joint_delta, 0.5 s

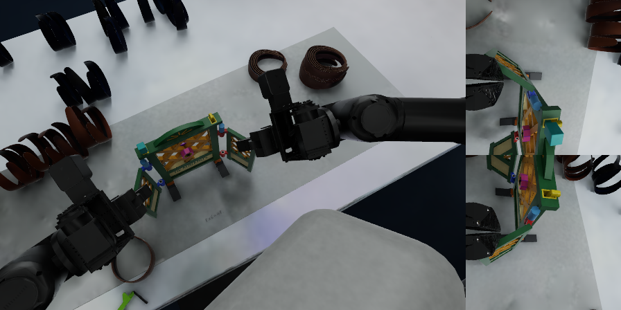R joints -57 -66 67 -132 -133 18 -61, 418 -129 226, 46 26 -85, 2 -96 -28, 0. L joints -59 68 -71 -134 134 13 63, 413 135 224, 47 -24 -85, 2 -96 29, 0. Camera 165 21 872, 34 -17 -93, -44 -90 0

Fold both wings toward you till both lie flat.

R497487495506494511513500 L498513504503503512485500
